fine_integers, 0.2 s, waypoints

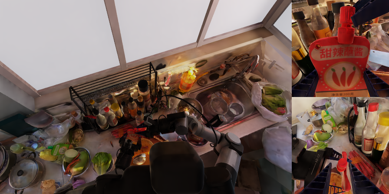R 313 114 243, 3 93 -36, 97 -12 -21, 35. L 316 136 151, 92 -32 -22, -35 -93 -9, 80. Camera 40 55 1202, 46 -1 -89, -5 -100 -2
31281,11374,24314,-16320,-12488,-8913,3513,31610,13640,15114,22882,-4966,18544,8001

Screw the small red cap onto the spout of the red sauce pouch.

31714,11437,24464,-16397,-14213,-8063,3634,31601,13642,15121,22876,-4966,18545,3953
